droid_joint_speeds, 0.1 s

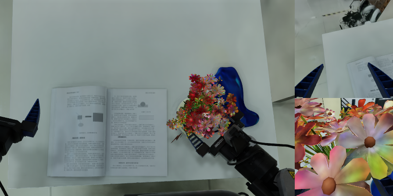R joints 24 -18 2 -94 63 -45 -26, 296 -151 77, 74 64 -22, 65 -76 -1, 102. L joints 16 14 35 -143 -125 -77 -64, 339 313 235, 79 -22 -58, -27 -96 0, 102. Camera 171 6 1043, 19 -1 -98, -6 -100 0

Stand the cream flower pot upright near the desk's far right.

[-0.38, 0.02, 0.19, 0.12, 0.20, 0.29, 0.24, 0.40, 0.00, 0.00, 0.00, 0.00, 0.00, 0.00, 0.00, 0.00]
